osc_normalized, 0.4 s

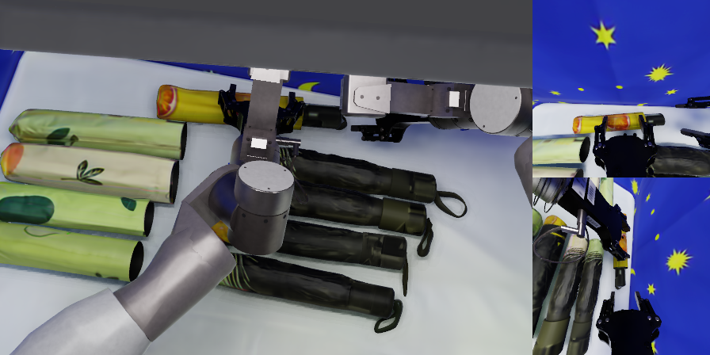R 644 -86 77, 33 56 -76, 92 -1 39, 46. L 646 50 84, 82 3 -56, -3 -100 -9, 70. Camera 155 3 969, 39 3 -92, 8 -100 0

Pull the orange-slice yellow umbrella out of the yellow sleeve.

[0.039, 0.075, -0.137, -0.003, -0.048, 0.010, -0.12, 0.021, -0.126, -0.020, 0.000, -0.001, 0.031, -1.00]
